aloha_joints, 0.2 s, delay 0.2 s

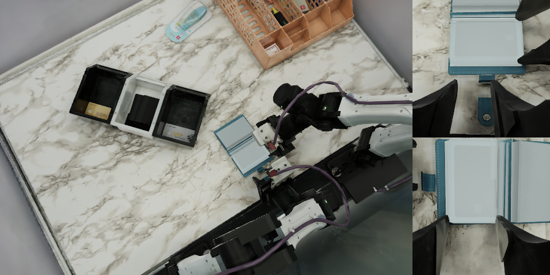R joints 37 75 28 -10 -35 -47, 172 -82 33, 2 74 -67, 100 2 6, 57. L joints -97 118 71 -60 -64 -108, 104 -23 41, 91 2 -42, 2 -100 -2, 39. Camera 49 195 1062, 22 -14 -97, -53 -85 0
[-1.687, 2.052, 1.234, -1.048, -1.110, -1.883, 0.44, 0.643, 1.317, 0.491, -0.168, -0.612, -0.827, 0.65]

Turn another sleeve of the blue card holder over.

[-1.687, 2.052, 1.234, -1.048, -1.110, -1.883, 0.43, 0.642, 1.317, 0.486, -0.159, -0.616, -0.830, 0.52]
